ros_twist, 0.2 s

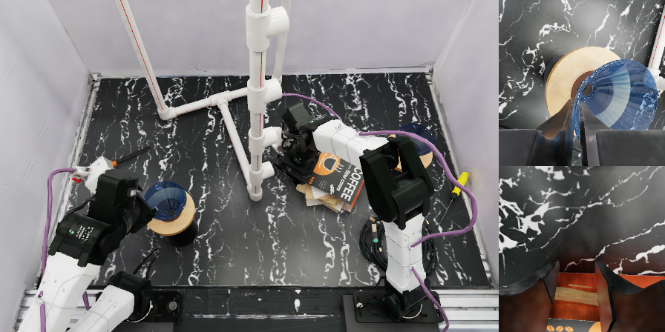R 351 -95 23, 11 25 -96, 89 -46 -2, 35. L 177 267 197, 68 8 -73, 49 -79 37, 5. Camera -171 20 976, 50 2 -86, 1 -100 -2

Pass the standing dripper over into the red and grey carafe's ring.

right_twist: {linear: {x: -0.015, y: 0.004, z: 0.029}, angular: {x: 0.06, y: -0.04, z: 0.11}}
right_gripper: {position: 0.036}
left_twist: {linear: {x: 0.000, y: 0.000, z: 0.000}, angular: {x: 0.00, y: -0.04, z: 0.04}}
left_gripper: {position: 0.022}
